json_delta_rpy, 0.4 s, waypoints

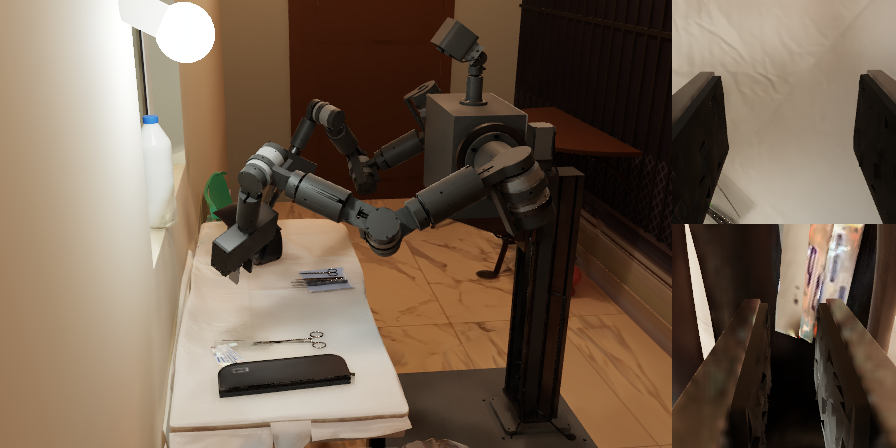R 502 -312 144, 47 17 -86, -81 -30 -50, 11. L 577 224 157, 12 -50 -86, -69 -67 29, 36. Camera 526 1775 833, -10 -93 -34, -99 10 0

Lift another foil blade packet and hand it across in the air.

{"right": {"position": {"x": -0.8, "y": 0.9, "z": -2.5}, "rotation": {"roll": -0.2, "pitch": 0.6, "yaw": -0.2}, "grip": 0.12}, "left": {"position": {"x": 31.8, "y": 109.7, "z": -45.8}, "rotation": {"roll": 15.1, "pitch": -8.7, "yaw": -7.7}, "grip": 0.40}}
